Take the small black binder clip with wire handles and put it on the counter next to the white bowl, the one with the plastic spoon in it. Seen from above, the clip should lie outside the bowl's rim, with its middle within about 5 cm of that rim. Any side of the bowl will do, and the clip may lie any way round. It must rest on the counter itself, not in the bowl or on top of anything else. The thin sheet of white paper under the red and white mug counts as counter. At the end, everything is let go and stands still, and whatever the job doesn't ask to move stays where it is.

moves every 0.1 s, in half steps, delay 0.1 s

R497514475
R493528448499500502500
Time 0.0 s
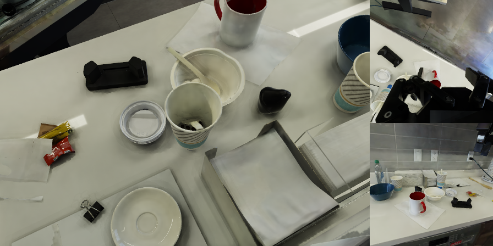C563 R474546408512599511553484583084e356484448

R490542423
R491536428
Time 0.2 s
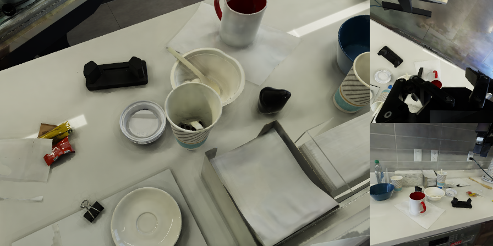C563 R473548404512599511554484583084e356484447

R492538424496500502500
R491538421493500503500
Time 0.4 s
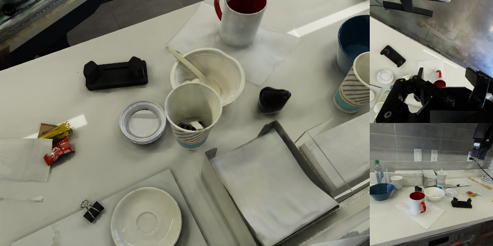C563 R473551399511599512554484582084e358483446

R489542413493500503500
R490534430494500501495
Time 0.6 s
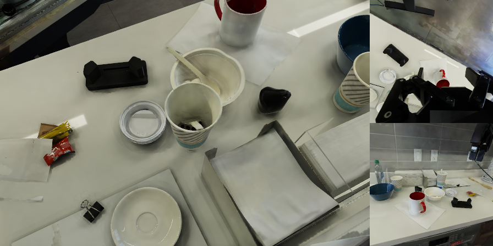C563 R472554393511599511555485582084e360483445

R489536427496498502493
R488538421496498502494
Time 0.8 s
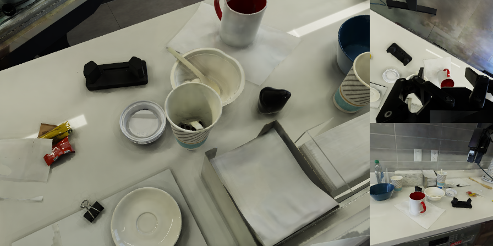C563 R472557389511599511555485582079e362482444

R486542410493498503500
R488534429
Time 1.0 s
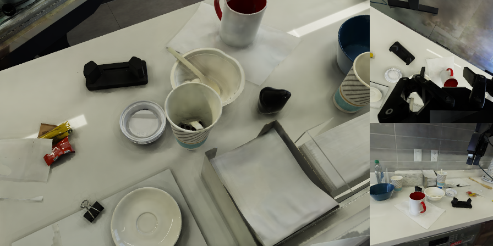C563 R471560383510599510556486582077e364481442

R489536427
R490538423496498502500
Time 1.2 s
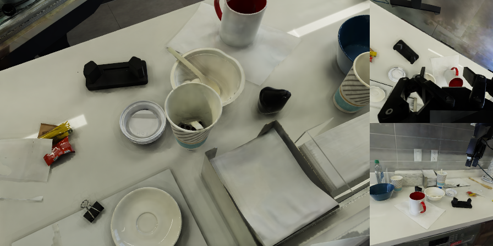C563 R470563379510599510556487582077e366481441

R487542412495500504500
R489532427
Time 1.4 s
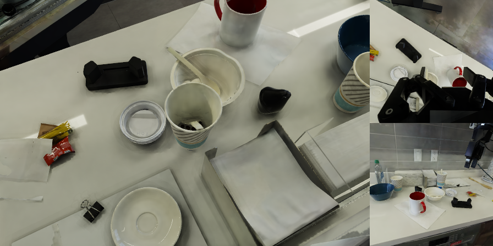C563 R469566374510599509556487582077e368480439

R489534424
R492534419495498504500
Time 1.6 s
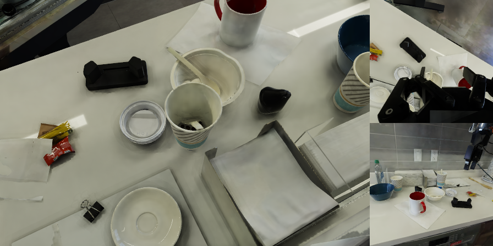C563 R468569369509599509557488581077e370480437

R491536406493498503500
R494526423495498504500
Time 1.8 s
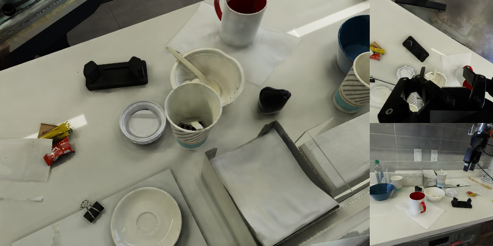C563 R467572364509599508557489581077e372479435

R494528420495498504493
R494530416495498504493
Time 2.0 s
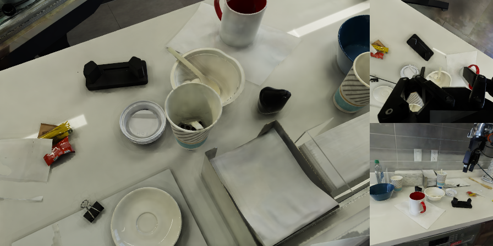C563 R467575359508599508558489581075e374479432

R493536406495498504495
R494528423
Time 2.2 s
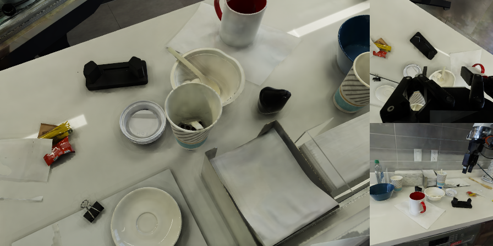C563 R466577354508599507558490581070e377479430

R495530419
R494532413495498504500
